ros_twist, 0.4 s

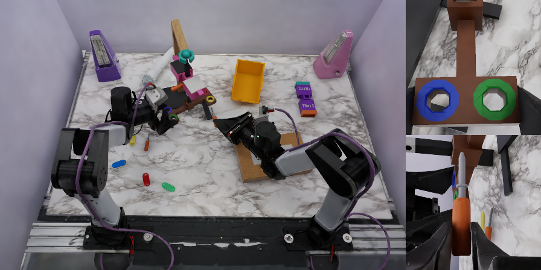R 345 -3 120, 80 59 -14, 4 -27 -96, 13. L 393 162 95, 51 -81 -30, -85 -53 -1, 70. Camera -175 60 936, 50 -1 -87, 0 -100 1

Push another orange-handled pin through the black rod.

right_twist: {linear: {x: 0.000, y: 0.000, z: 0.000}, angular: {x: 0.00, y: 0.00, z: 0.00}}
right_gripper: {position: 0.000}
left_twist: {linear: {x: -0.001, y: -0.001, z: 0.025}, angular: {x: 0.00, y: 0.00, z: 0.00}}
left_gripper: {position: 0.058}
